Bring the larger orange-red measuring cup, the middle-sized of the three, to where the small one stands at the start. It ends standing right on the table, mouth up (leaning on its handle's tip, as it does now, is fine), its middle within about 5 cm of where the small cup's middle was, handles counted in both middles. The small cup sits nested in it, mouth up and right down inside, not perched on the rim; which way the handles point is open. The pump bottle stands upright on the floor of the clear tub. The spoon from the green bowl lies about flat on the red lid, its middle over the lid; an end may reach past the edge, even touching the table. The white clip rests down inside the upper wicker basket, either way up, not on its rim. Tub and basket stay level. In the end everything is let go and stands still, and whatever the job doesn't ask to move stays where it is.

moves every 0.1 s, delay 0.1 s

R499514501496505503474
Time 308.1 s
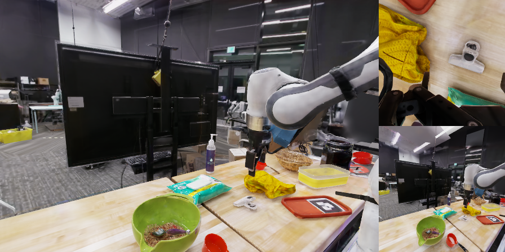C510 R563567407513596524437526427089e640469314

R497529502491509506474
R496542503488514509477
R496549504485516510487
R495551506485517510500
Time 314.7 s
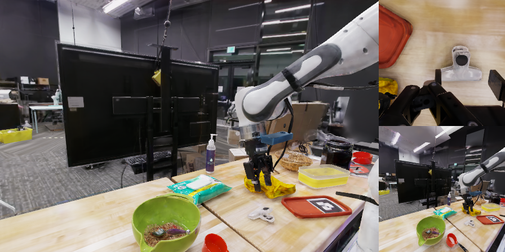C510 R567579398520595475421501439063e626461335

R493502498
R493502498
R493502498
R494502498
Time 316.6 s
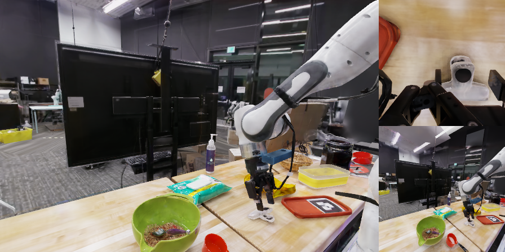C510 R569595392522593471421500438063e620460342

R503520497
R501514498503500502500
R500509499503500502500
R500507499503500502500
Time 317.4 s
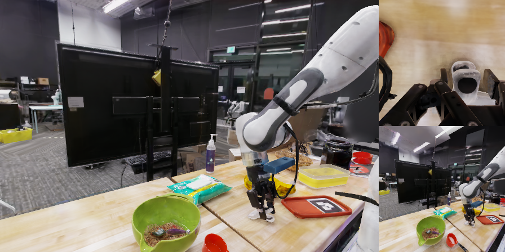C510 R570601391522593471421500439046e618460344

R501505500502500501460
R501504500502500501466
R501504500502500501467
R501504500502500501467
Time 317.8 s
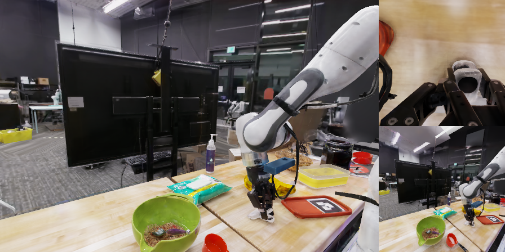C510 R570601391522593472421500438033e618460344

R501504500
R501504500
R501504500
R501504500
R501491500
R501479500
R501466500
R502455499
R502448498
R502446498
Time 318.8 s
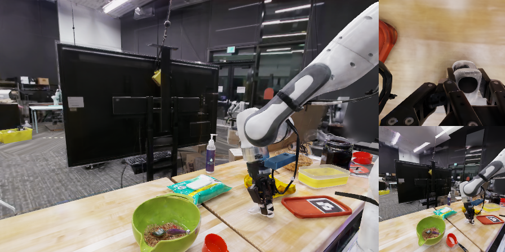C510 R570595391521594473421500438033e622461340

R503446498
R504447498
R504460498
R505473499
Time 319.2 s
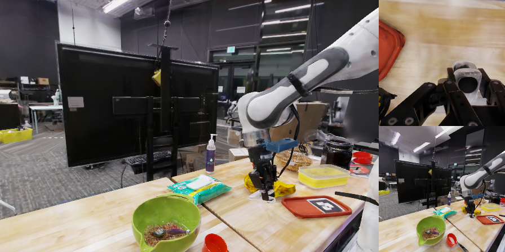C510 R569582391520594474422499438033e628462332

R505485499
R506490499
R505492499
R505492499
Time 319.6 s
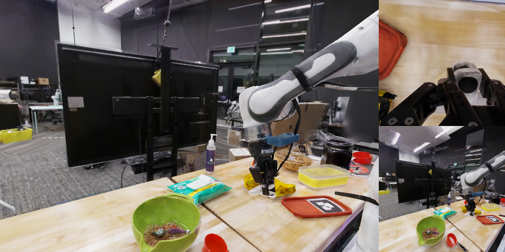C510 R569579391520595474422499438033e630462330

R504492500
R503494502
R503496502
R503498502
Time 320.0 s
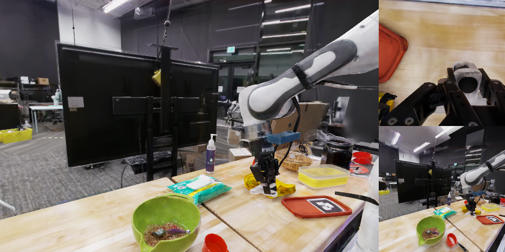C510 R570577390520594473421499439033e631462330

R502500502
R502501502
R501501501
hold
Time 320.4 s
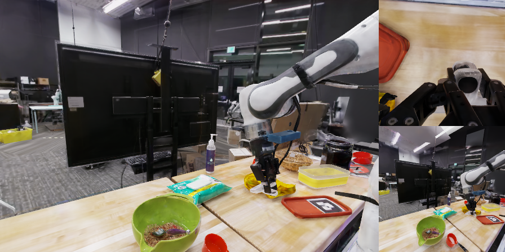C510 R570577391521594473421500439033e631462329

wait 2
R499500504500502500490e497499502
R496497516501509500490e491498507
R491492534501519501490e482496515
R487487557502531501490e471493527
R486485581502542502490e462492543
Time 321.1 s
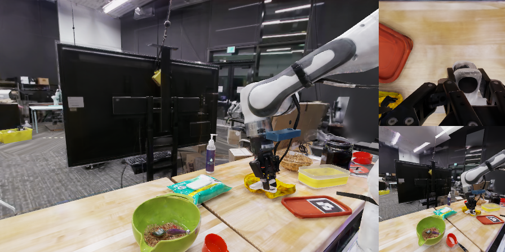C510 R570575396518595474415502448033e629462330

R489486603501552503490e457493560
R498489623500561503490e457496576
R514493640499567503490e463501590
R510501606498549503490e473503574
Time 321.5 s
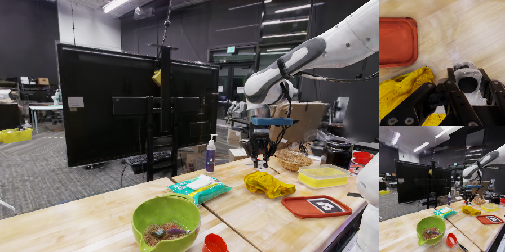C510 R572567424502596473400502498033e621461340

R526505613498551503490e482509580
R544507620498557503490e493515583
R534506595499545503490e496514565
R558508604499550503490e505519571
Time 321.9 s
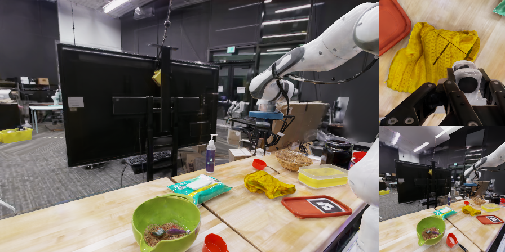C510 R585566456486596476414500551033e617462360

R577513608498555503490e516525574
R558512584499543503490e515522559
R575516585499545505490e524527561
R585519581499548506490e531531559
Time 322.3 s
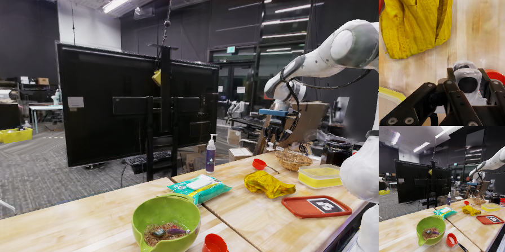C510 R610566481476596486448500586033e621467375

R597519579499550506490e537535557
R600521569499547506490e540536551
R584521555499538505490e536534543
R554519542500527505490e526527532
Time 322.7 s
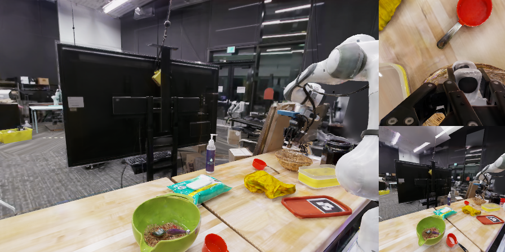C510 R637568497470595497489500599033e629472386

R521514531500515504490e514519523
R499510523501508503490
R489508518501504502490
R488507514501502502490
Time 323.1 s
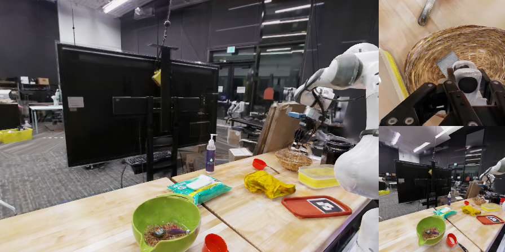C510 R654571504468595503511501599033e636478393

R489507512
R491509511
R493509509
R496508507
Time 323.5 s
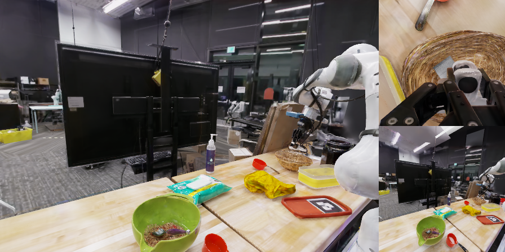C510 R651571506467594503512501599033e635478393

R499504505
R500500502
R500498501
R500497499
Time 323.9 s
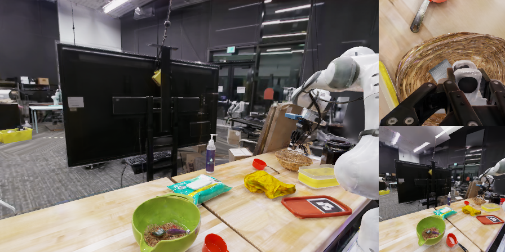C510 R651573508466594504512500599033e636480395

R500498499
R500499498
R500499498
R500499498
R500499498
R500499498
R500499498
R497509508
R494519518
R494529518
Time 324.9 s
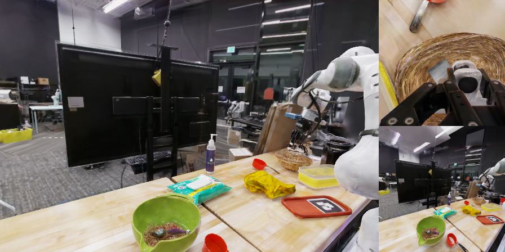C510 R650573508466594504512500599033e636480395

R496536516
R499539511
R501538508
R501530506
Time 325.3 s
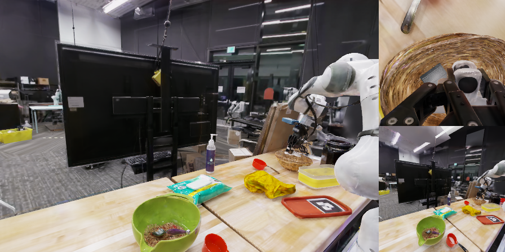C510 R649582511467594504513501599033e636483399

R501524505
R500517504
R499512503
R499509503501498501522
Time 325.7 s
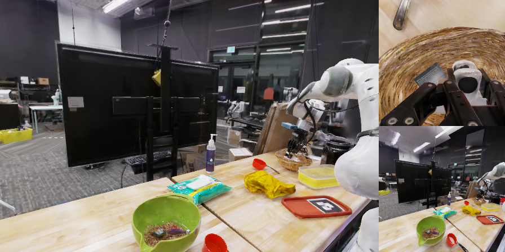C510 R649588512467594503514501599033e637486401

R499506502501498501522
R500505502501498500522
R500505502501498500515
R500505502501498500507
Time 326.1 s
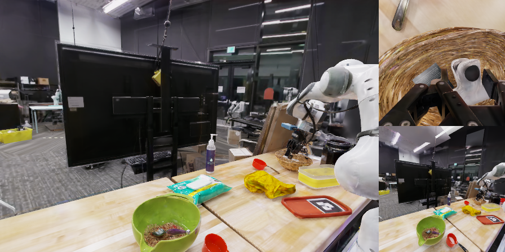C510 R649589512466594504514501599052e637486402

R500505502
R500504502
R500503501
hold
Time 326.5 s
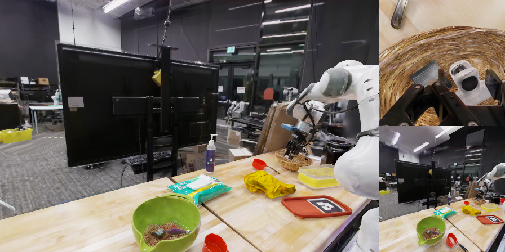C510 R649590512466594504513501599055e637486402

hold
hold
hold
R500484500
R500469500
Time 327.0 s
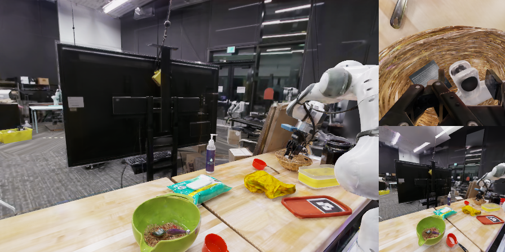C510 R649590513466594504512500599055e637486402

R500455499500500500507
R499446495499500501507
R499457491498500501505
R500472489497501500500
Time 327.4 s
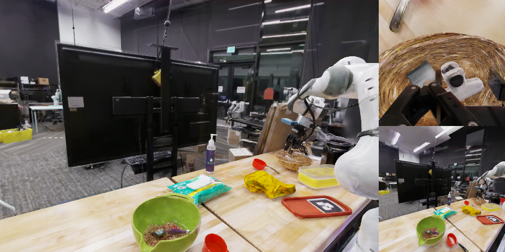C510 R649580515466594507511497599062e636485401

R501488488496502500500
R501496488495502500500
R501499488495502500500
R502499488495502500500
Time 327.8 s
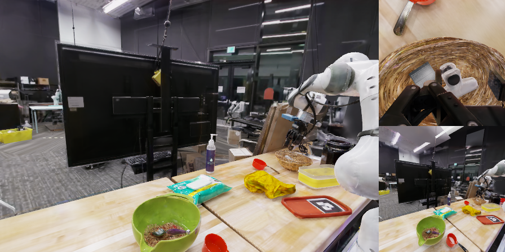C510 R649576515466594507510496599062e636483399

R502498491496502500500
R503498493497501499500
R502497496
R501497498
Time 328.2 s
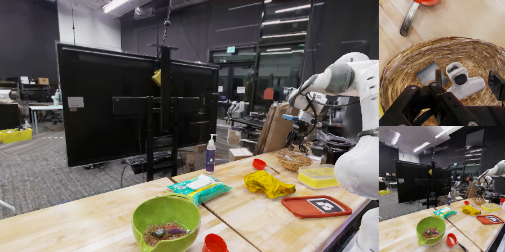C510 R649576513466594504512500599062e636483399

R500497499
hold
hold
hold
